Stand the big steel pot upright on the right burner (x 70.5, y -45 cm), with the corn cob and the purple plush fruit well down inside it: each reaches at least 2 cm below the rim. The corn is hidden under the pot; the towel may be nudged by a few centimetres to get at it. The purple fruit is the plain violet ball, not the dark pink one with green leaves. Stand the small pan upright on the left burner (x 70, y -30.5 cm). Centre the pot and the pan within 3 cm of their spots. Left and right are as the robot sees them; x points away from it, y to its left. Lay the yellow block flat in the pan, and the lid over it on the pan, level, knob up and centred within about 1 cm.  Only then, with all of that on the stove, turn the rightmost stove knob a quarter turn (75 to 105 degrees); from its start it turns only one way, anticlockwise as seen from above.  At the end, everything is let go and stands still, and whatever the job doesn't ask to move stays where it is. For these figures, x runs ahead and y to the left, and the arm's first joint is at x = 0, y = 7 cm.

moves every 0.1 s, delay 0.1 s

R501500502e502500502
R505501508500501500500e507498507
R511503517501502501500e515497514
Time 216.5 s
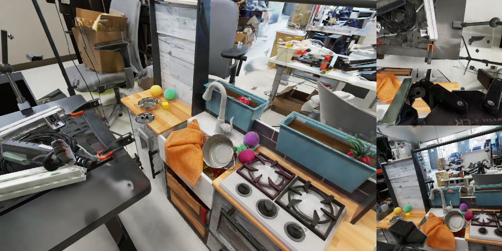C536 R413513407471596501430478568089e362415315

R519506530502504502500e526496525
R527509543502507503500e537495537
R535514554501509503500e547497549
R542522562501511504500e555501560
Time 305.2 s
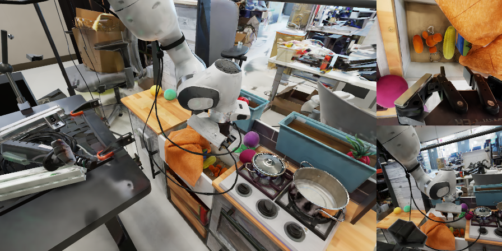C536 R532625391504598520430488571042e450482349

R497498496
R498498497
R498497499
R498496500
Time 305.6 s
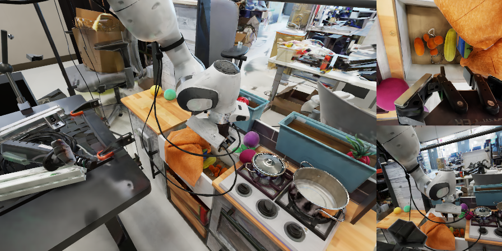C536 R532625390504598519431489571042e450482349

R499496500
R499496500
R499498500
hold
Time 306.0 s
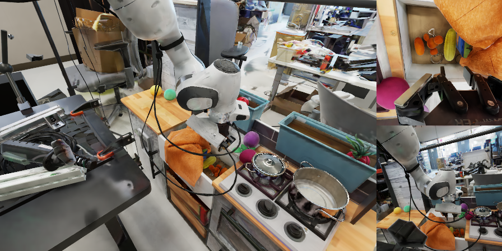C536 R532625390504598519431489571042e450482349

hold
hold
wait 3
R500505500497505505500
R500511500495512509500
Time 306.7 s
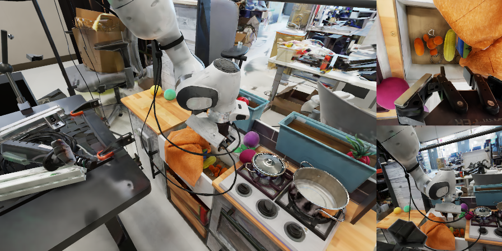C536 R531624390503598519431488572042e449482350

R502519502494514511500
R507527506494513510500
R508539509496509506500
R509545509498505503500
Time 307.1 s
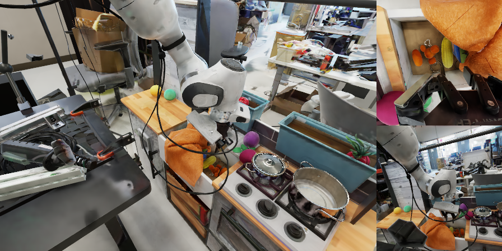C536 R529627389494599513442486580042e449485353

R508544508
R508540507
R508533507
R508527508
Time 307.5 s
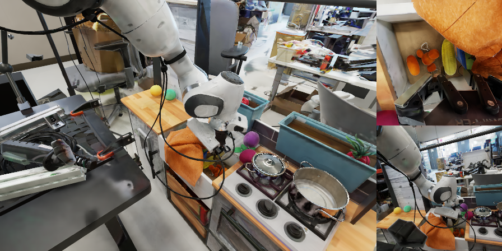C536 R529637390493599512445486582042e449495354

R507521508
R507518507
R506518506
R505518505
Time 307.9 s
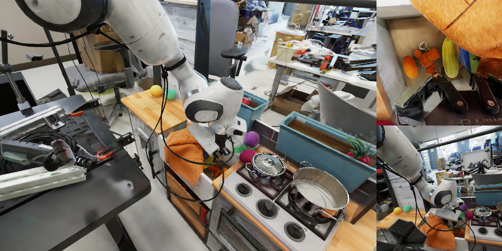C536 R529641391493599512445486582042e449500355

R504519504
R503520504
R503518503
R503515503
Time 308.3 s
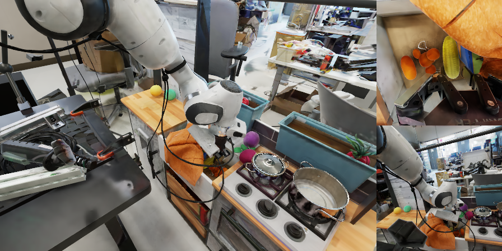C536 R530643392493599512445486582042e449503355

R503513503
R502512502
R502511502
R503509502
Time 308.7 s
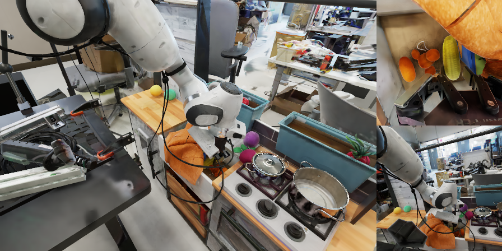C536 R529645392493599512445486582042e448505355

R505505503
R506500504
R506496504
R505495503
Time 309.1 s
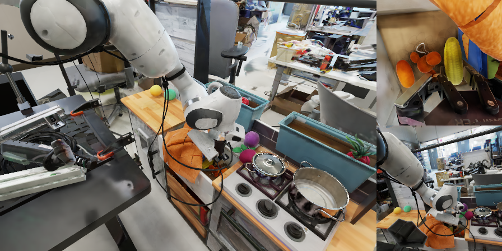C536 R529648392493599512445486582042e448509355

R503495501
R501497499
R499498498
R499499498
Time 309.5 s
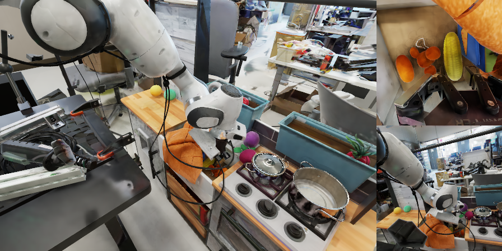C536 R531647393493599512445486582042e448509355

R498499499
R498499499
R498499499
R498499499
R498499499
R498499499
R498499499
R499498499
R499498500
R500498500
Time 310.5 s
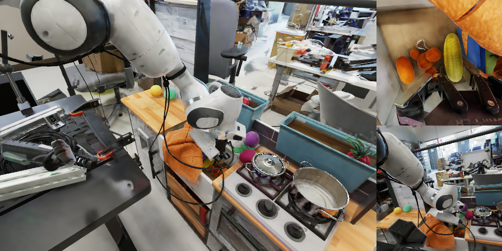C536 R530647392493599512445486582042e448509355

R500498500
hold
hold
hold
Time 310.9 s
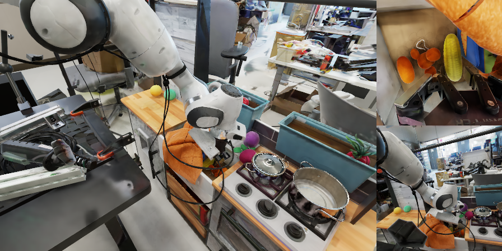C536 R530647392493599512445486582042e448508355

hold
hold
hold
R502501499501500499460
R503500497501500499460
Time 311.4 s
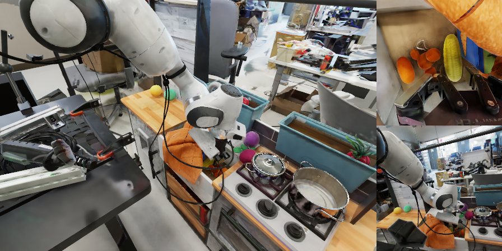C536 R530647392493599512445486582041e448508355

R503489496500500499460
R503478495500499500469
R504465491500499500472
R504456487500499500472
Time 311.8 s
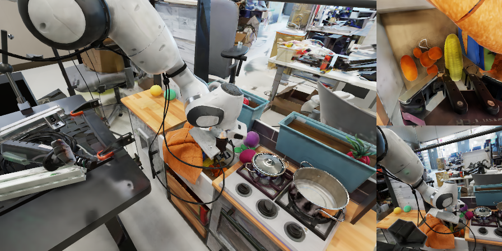C536 R531644391494599512446486583028e448505355

R504448482500499501472
R503445478
R502438477
R500432478500498502490
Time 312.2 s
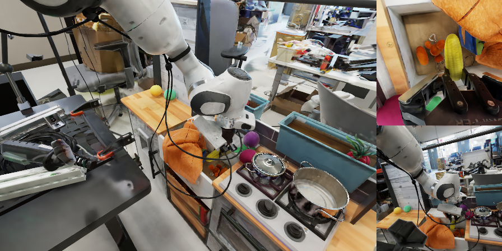C536 R535630387496599512446487583028e449492353

R502429477501498501490
R505428475501499500490
R513435468503503496490
R520442462504506491490
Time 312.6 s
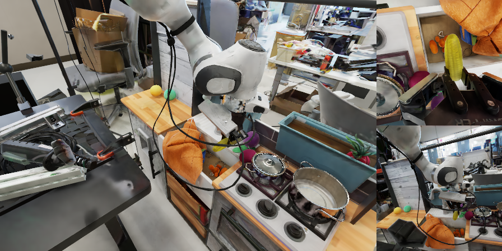C536 R540610381498599513447488584028e448476349

R528452457505508488490
R533458455505509486490
R534469461504509486490
R534476468504508487490
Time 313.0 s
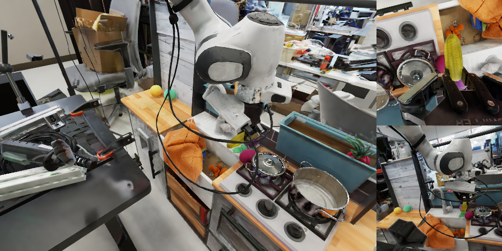C536 R550595367512598517455490589028e447465343

R532483476504507488490
R534487479505506487490
R537490479505507486490
R537493479505507486490
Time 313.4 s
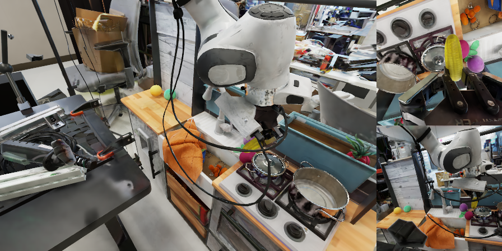C536 R560589357527595518463492593028e447463338

R539497478505507486490
R543500478505507486490
R546502477505507486490
R552503477505508485490
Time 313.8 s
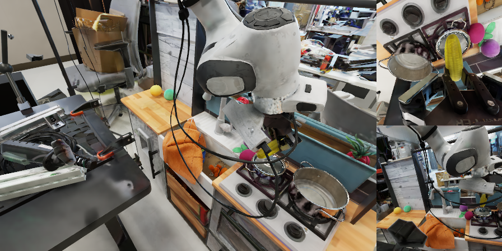C536 R567586350539590519470493595028e448464333

R555504476505508484490
R557504476505508484490
R557506475505508483490
R558507474505509482490
